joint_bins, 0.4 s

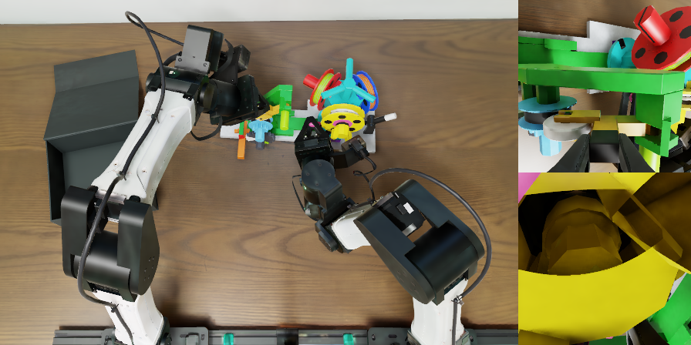R joints 37 118 39 66 34 84, 425 -54 110, 98 3 -18, -17 -26 -95, 22. L joints -15 111 91 -43 34 -24, 429 48 178, 24 -62 -74, -5 -77 63, 16. Camera 42 40 915, 33 2 -94, 0 -100 -2

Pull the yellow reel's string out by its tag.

128 130 128 130 128 128 0 128 128 128 128 128 128 0
